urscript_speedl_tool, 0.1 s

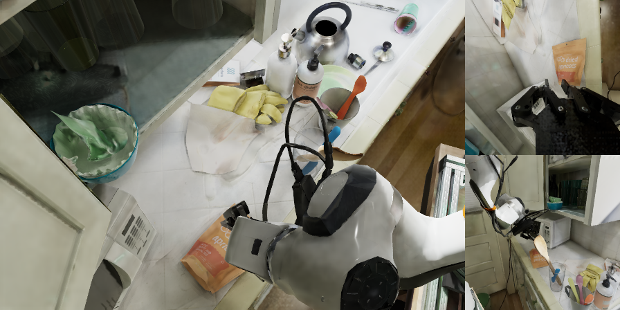R -4 682 186, -41 82 40, 38 55 -74, 40. Camera 870, 0 89 45, 100 0 0

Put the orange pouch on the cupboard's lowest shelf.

speedl(in_tool([-0.051, 0.118, 0.012, 0.18, -0.01, -0.14]), a=5)
rq_move(141)
